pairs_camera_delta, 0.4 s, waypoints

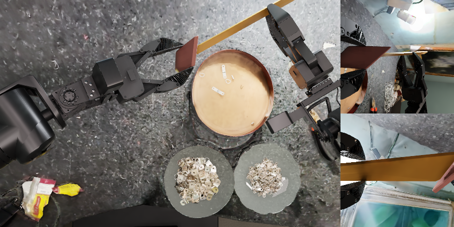R 201 -201 661, -50 -85 15, -21 -5 -98, 42. L 29 -116 690, 86 -37 33, 40 92 0, 46. Camera 873, 8 -4 -100

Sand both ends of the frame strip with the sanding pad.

R: position x=+0 y=+0 z=+0 rotation rx=+0.0 ry=+0.1 rz=+0.1 grip=-42 | L: position x=+5 y=-3 z=+2 rotation rx=+0.0 ry=-0.2 rz=+0.1 grip=-45
